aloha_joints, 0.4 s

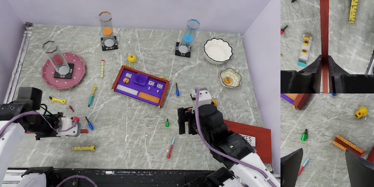R joints 30 51 36 -31 12 11, 231 -207 121, 69 16 -70, 23 -97 1, 75. L joints 3 65 49 -70 20 91, 179 287 101, 7 -34 -94, -100 -3 -7, 11. Camera 11 12 851, 40 -4 -92, 1 -100 5
[0.047, 1.141, 0.852, -1.228, 0.348, 1.589, 0.12, 0.519, 0.898, 0.631, -0.543, 0.214, 0.185, 0.85]

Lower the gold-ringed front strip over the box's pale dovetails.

[-0.414, 1.491, 1.158, -1.115, 0.335, 1.232, 0.00, 1.089, 1.284, 0.515, -0.126, 0.881, 0.762, 0.85]
